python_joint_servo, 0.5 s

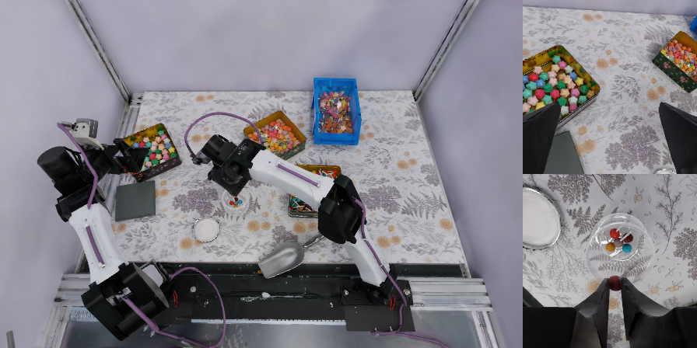R joints 56 128 120 -59 -1 -2, 269 110 114, 19 34 -92, 86 -51 -1, 12. L joints 36 60 50 -10 52 1, 318 377 268, 93 -29 -21, -23 -94 26, 98. Camera -157 3 960, 50 2 -87, 1 -100 -2
right.servo_j([0.983, 2.226, 2.092, -1.035, -0.024, -0.042])
right.gripper.move(0.012)
left.servo_j([0.625, 1.050, 0.879, -0.173, 0.912, 0.010])
left.gripper.move(0.098)

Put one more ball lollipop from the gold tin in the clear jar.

right.servo_j([0.985, 2.325, 2.083, -0.966, 0.003, 0.014])
right.gripper.move(0.006)
